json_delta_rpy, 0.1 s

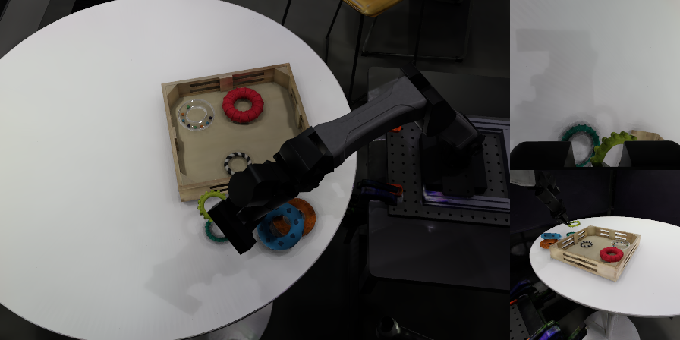R 498 252 72, 65 12 -75, 66 -57 49, 9. Camera 402 740 1071, 4 -51 -86, -100 -9 0

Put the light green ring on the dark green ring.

{"arm": {"position": {"x": 0.0, "y": 0.0, "z": 0.4}, "rotation": {"roll": 0.3, "pitch": -0.2, "yaw": 0.0}, "grip": 0.04}}
